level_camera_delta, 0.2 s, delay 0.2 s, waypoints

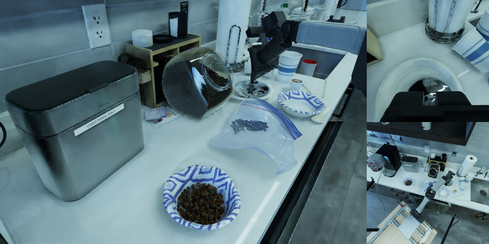R 267 338 824, -28 70 65, 92 1 39, 0. Camera 395, 0 54 84, 100 0 0

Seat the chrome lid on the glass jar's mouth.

R500467488505501504500
